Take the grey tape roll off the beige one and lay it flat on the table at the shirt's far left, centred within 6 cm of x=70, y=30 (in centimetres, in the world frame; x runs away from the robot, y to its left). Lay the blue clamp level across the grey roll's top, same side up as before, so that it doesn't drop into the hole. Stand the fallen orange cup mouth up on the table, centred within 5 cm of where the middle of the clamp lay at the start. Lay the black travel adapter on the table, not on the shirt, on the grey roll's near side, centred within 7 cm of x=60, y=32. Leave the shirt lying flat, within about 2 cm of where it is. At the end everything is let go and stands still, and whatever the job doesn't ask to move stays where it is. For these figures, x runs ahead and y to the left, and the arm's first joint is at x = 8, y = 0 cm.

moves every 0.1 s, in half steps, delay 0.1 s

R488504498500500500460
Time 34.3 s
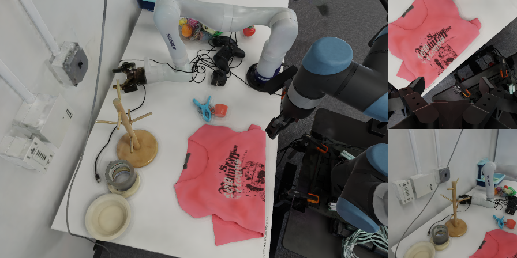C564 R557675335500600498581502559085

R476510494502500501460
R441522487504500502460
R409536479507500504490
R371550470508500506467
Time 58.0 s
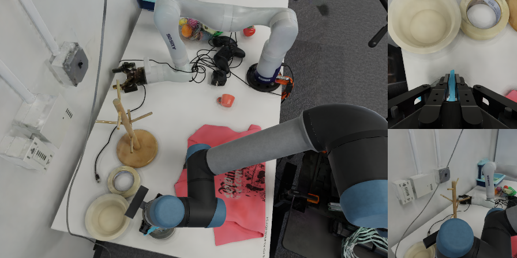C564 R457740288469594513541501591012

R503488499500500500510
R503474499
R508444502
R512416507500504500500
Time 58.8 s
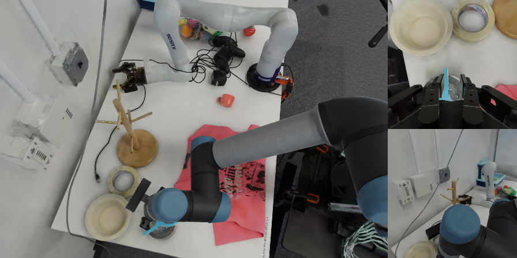C564 R460730292470594514546502589032

R614488669486554501540
R620496676486556501526
R622500680486558501513
R623502682485558503512
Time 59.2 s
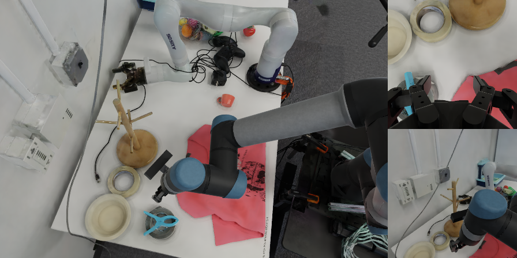C564 R473728311473595515564506577070

R625504683485558503500
R625504683485558503500
R625504683483558502500
R625504683484558501500
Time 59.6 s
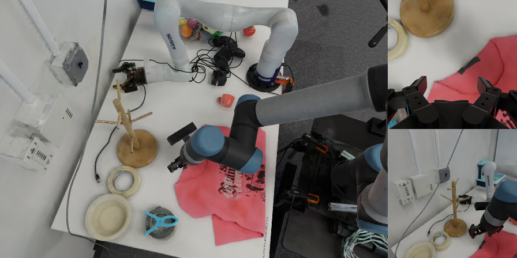C564 R487729334475596515580511559078

R626506682484558501500
R626506682486558501500
R626506682486558501500
R626506682486558501500
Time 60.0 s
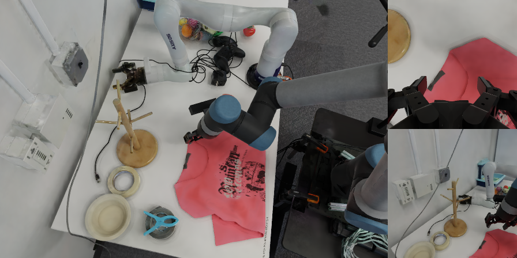C564 R502730356479597515592515537078

R624506681485558503500
R624506681483558502500
R620506672485556503500
R615506664486554501500
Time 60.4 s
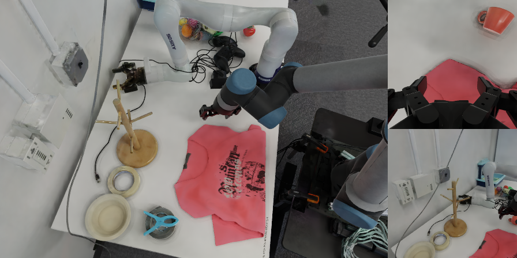C564 R516730378481597513598517513078

R602504642488548501500
R589504624488540501500
R566502594491530500500
R550500569493522501500
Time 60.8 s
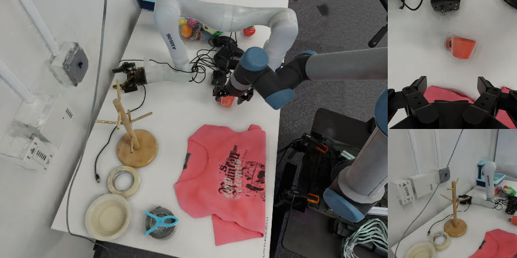C564 R528731396483598512598518492078

R531500544496514500500
R518500525497510501500
R510500515
R505502507
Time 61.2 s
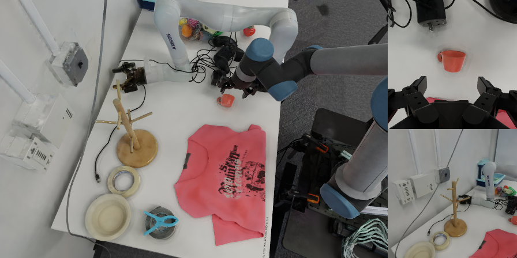C564 R533731402484598511597517485078

R503502504
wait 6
R499508506
R499516515500502500500
R497538532500506500500
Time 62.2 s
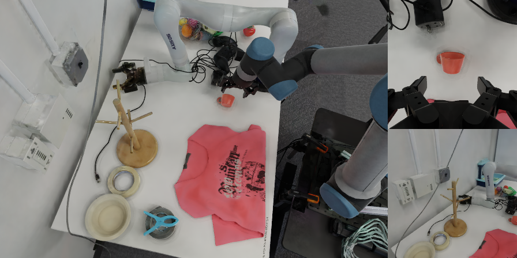C564 R533732403484598511597518483078

R496556546500508500500
R495564547500508500500
R495566545500508500500
R493564535
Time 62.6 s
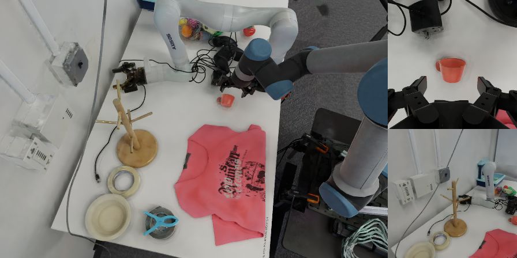C564 R533737407484598511597518481078

R493562526
R492560519
R493558514
R494552511
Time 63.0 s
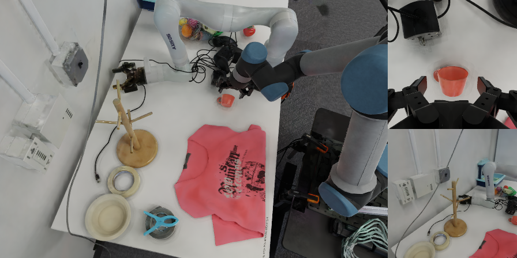C564 R532745411484598511596518479078

R494546508
R497532505
R498520504
R499510502
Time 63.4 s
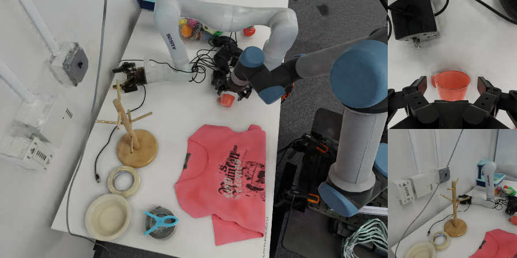C564 R531750412484598511596518479078

R499504502
R500502500500500500460
R500500500500500500460
R500498500500500500460
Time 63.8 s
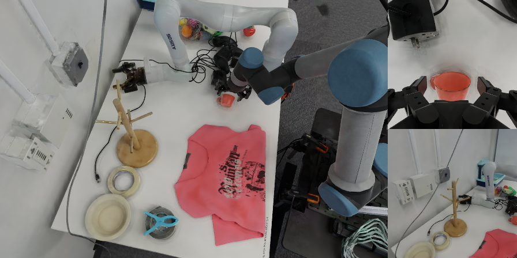C564 R531751412484598511596518479078

hold
R500498500500500500460
R500498500500500500460
R499488497500500500460
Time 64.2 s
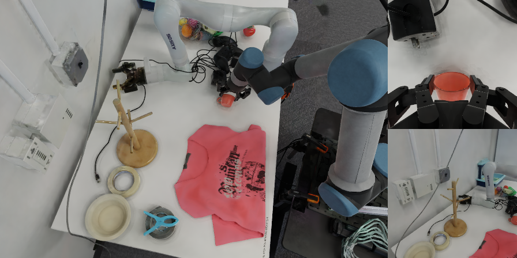C564 R531751412484598512596518479054

R500478496500500500460
R499458493
R497442492
R497442492
